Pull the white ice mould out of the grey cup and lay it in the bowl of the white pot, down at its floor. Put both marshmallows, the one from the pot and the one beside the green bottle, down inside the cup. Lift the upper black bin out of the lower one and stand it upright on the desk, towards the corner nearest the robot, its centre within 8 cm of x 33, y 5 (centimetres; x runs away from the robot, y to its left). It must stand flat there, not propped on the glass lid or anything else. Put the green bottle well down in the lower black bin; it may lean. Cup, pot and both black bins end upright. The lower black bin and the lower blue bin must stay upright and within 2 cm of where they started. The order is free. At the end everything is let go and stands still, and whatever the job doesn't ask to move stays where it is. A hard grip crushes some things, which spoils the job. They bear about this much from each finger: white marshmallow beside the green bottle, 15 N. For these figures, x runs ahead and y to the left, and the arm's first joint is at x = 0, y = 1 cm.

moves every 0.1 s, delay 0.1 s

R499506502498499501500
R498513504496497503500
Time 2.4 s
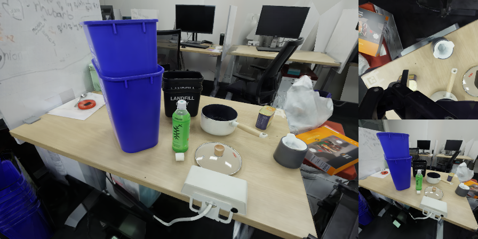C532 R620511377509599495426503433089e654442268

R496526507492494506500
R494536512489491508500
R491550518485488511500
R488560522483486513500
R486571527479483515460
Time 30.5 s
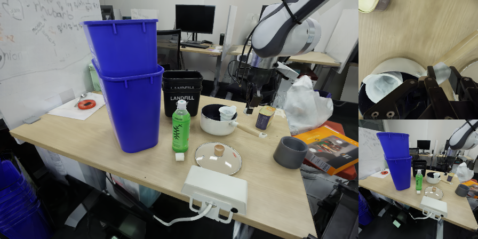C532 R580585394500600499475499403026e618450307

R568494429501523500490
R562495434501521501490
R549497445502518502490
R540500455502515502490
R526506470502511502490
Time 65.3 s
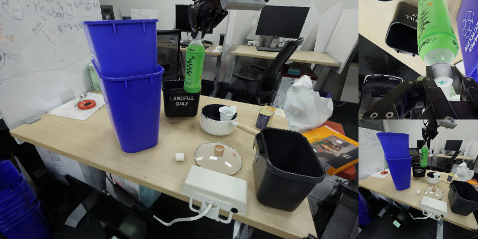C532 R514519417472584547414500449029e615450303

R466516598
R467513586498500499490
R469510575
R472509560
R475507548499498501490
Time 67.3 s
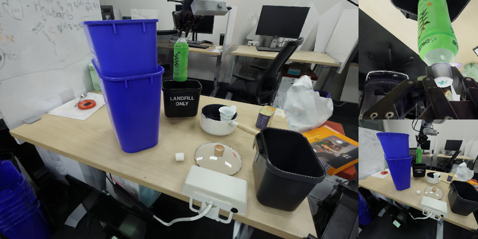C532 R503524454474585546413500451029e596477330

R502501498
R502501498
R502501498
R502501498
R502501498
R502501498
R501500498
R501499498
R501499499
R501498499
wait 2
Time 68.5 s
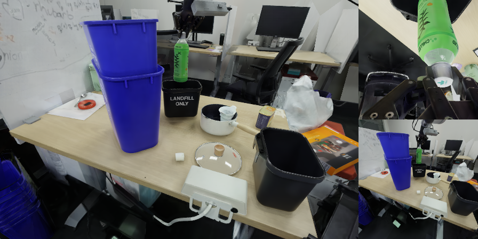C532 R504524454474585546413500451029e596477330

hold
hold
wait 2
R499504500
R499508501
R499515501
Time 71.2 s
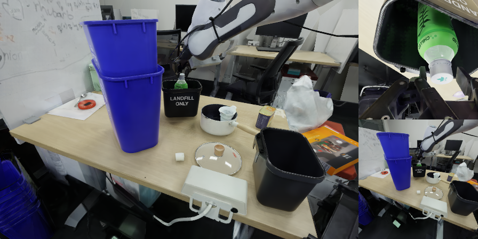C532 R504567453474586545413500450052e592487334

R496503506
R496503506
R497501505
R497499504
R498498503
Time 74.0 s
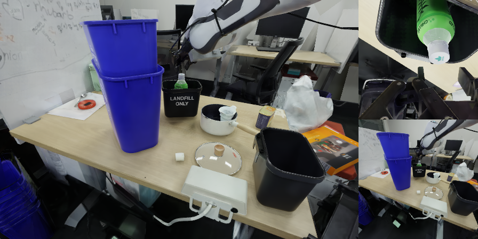C532 R504556452473584548413500452051e594480330

R532490426490506496500
R535507414488508496500
R532522403486510495500
R527530397485511495500
R518535395485512495500
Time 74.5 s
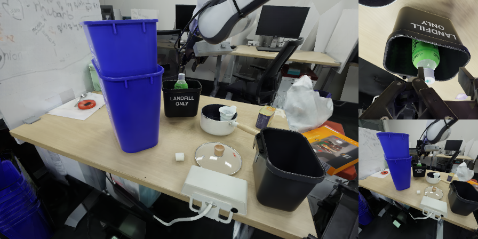C532 R511558427482591538408498461051e597466318

R511536397485512495500
R503537400486512496500
R498537405486512496500
R494538409486512496500
R491538411486512496500
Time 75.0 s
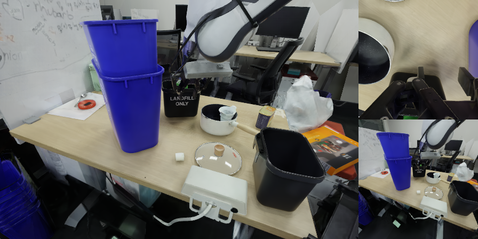C532 R509573392493597523403499477051e596461308

R489538419487511497500
R488540427487510498500
R491542446490507499500
R494544463492505499500
R498540479495503500500
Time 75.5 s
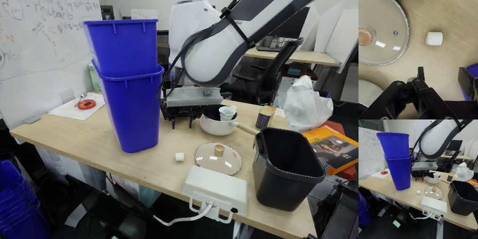C532 R504588369500599512401502487051e591463304

R498535489496502501500
R496523493498501503500
R495513494498501503500
R494505495498501503500
R494501495498501503500
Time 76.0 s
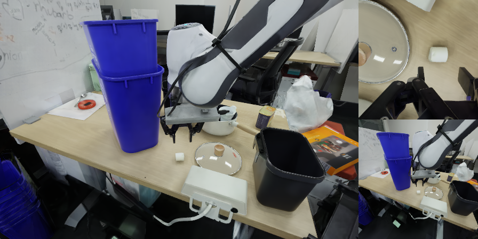C532 R505596367502599510401503489051e587466305

R494501495498501503500
R494501495498500503500
R495501495
R497502496
R499502498
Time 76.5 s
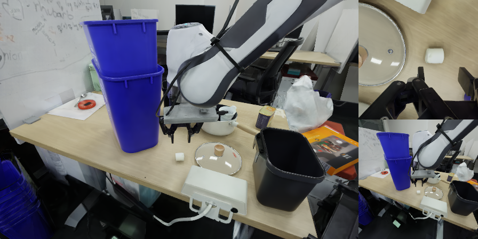C532 R504596366500600509400500490051e587466306

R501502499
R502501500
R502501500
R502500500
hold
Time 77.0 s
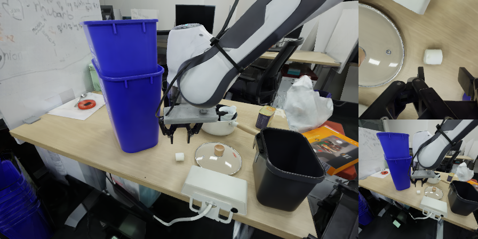C532 R504596366499600508401500489051e587467306

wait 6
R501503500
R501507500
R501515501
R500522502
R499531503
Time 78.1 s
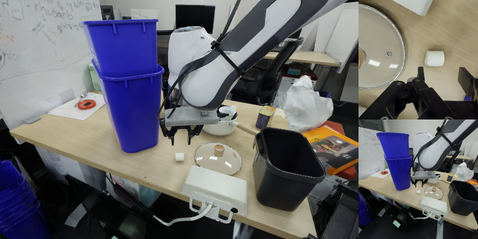C532 R504599366499600508401500489051e586468306

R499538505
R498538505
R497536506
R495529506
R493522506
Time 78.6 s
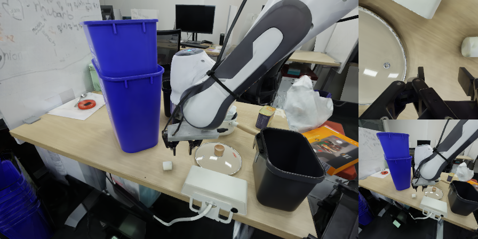C532 R506612366499600508401500489051e583473308

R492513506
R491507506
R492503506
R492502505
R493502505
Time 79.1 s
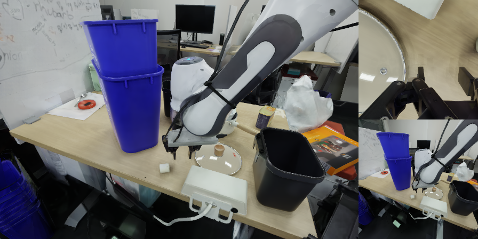C532 R506614366499600508401500489051e581475310

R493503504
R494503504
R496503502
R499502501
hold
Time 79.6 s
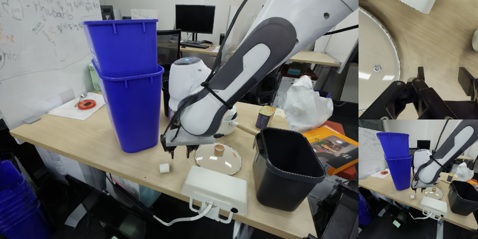C532 R504615368498600509401499489051e581476310

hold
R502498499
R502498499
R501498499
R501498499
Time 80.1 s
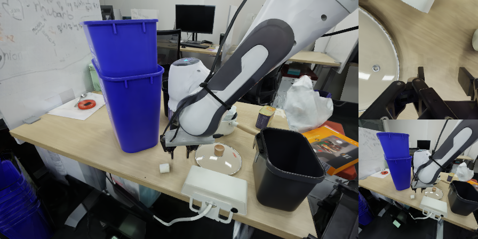C532 R504615368499600508401500489051e580477310

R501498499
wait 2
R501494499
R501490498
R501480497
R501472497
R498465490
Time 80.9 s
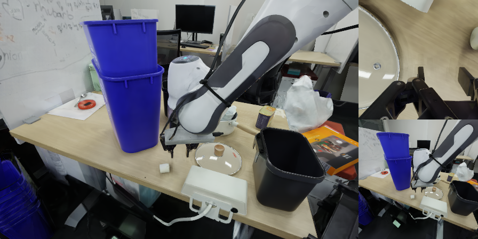C532 R504612368499600508401500489051e581475309

R494462484501498500500
R485469472501495500500
R478478462501493499500
R476493460501492499500
R476504463502492499500
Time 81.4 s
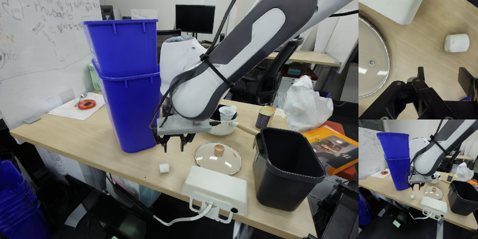C532 R496602358497600506401498483051e583471306

R484518479502494499500
R490528493503497498500
R495534504503499499500
R495536509504499499500
R494531510504499500500
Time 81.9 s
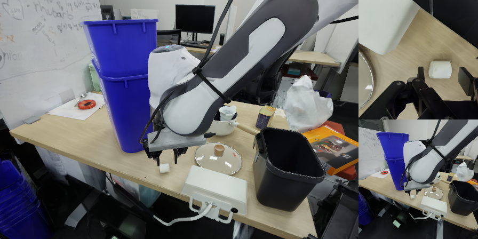C532 R493609351499600505402500479051e580474304

R493526510504500501500
R493517509504500501500
R494510509504500501500
R494506509504500501500
R495504508504500501500
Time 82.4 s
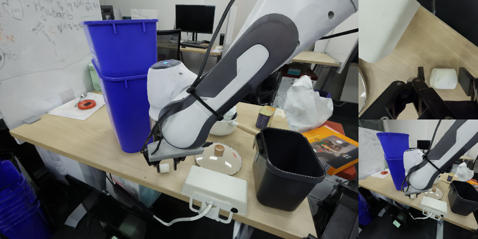C532 R493614351499600505402501478051e577478305

R496504508504500501500
R497504507503500501500
R498504504
R499502502
hold
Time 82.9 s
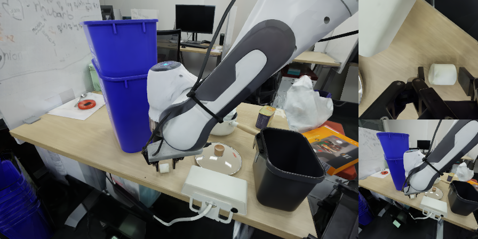C532 R492615354498600508403500478051e577479305

hold
hold
hold
hold
hold
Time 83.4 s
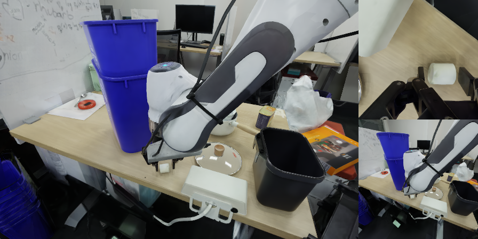C532 R491615354498600508402500478051e576479305

hold
hold
hold
R501500499500500500475
R501500499500500500475
R501500499500500500479
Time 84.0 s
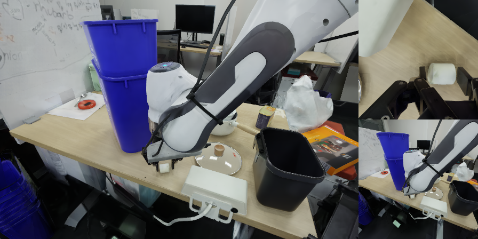C532 R491615354498600508402500478038e576479305

R501500499500500500488
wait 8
R501496499
R501493499
R501486499
R502479498
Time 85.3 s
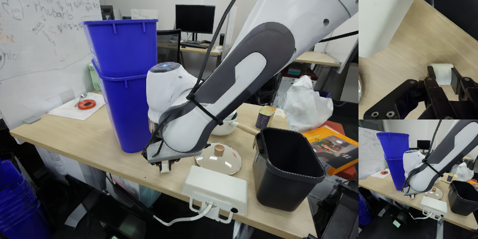C532 R491615354498600509402500478026e577478305

R503469497
R505462495
R508450493
R510440492
R522439497499501498500
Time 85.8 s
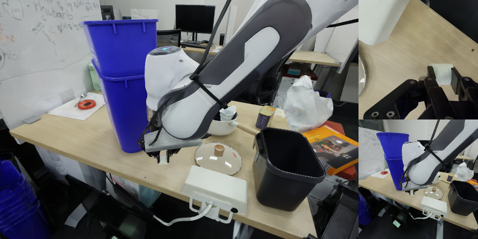C532 R490602353496599509402498478026e581472303

R534442503498502498500
R556457513498503498500
R572470521497503498500
R585480527496503498500
R591485531496503499500
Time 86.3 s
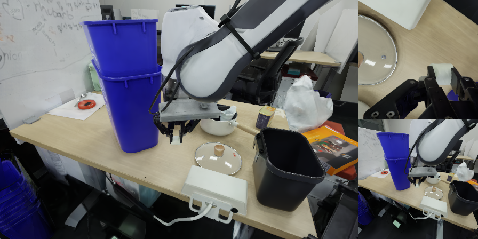C532 R506587360499600509401500484026e593460301

R591486532496502500500
R588486530496502501500
R586485526496502502500
R585485524496502502500
R586486520496502503500
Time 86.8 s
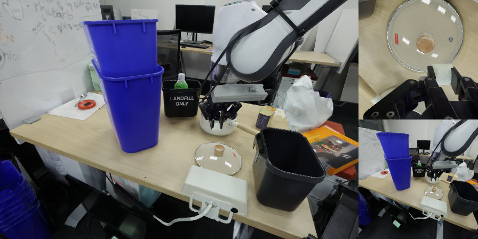C532 R544584377502600506400503492026e610451302

R586487517497503503500
R587490510497503503500
R588491504497502503500
R587494490497502503500
R585496480498502503500
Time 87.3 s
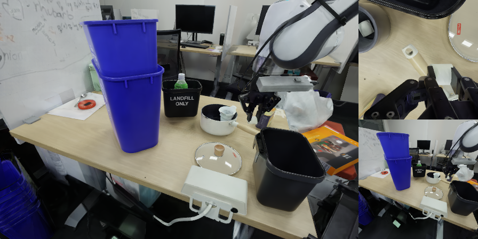C532 R579583381502600501400502499026e624445299

R577499472499501503500
R570500468499500502500
R557502470
R547503475500499502500
R529508484501498502500
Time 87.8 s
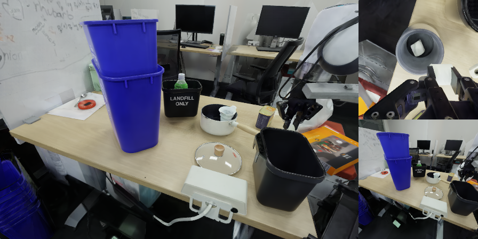C532 R603586371501600499400501504026e636442293

R517512492501498502500
R508509499502497501500
R504505503501497501500
R503502506501497500500
R503501507
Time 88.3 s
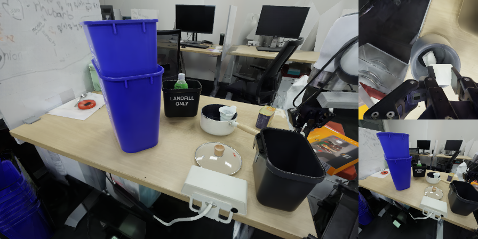C532 R605588368500600499400500504026e639442292

R503501507
R503501507
R503501506
R502501505
R500500504
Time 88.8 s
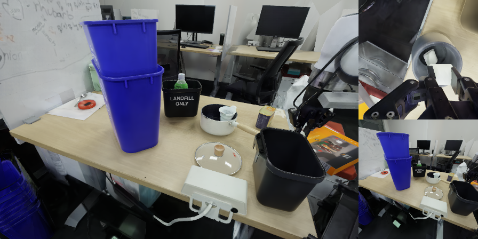C532 R606589369500600500400500502026e638442292

R499500503
R498499503
R498499502
hold
hold
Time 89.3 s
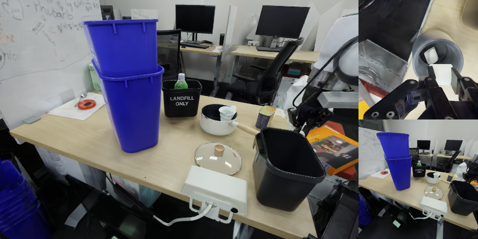C532 R606589370500600501400500501026e638442293

hold
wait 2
R500502499
R500505499
R500510499
R500515499
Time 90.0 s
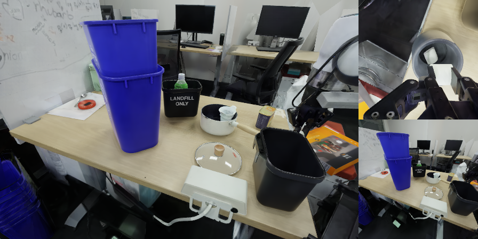C532 R606590370500600500400500502026e636442294

R500521501
R499526501
R499529501
R499531500
R499529501
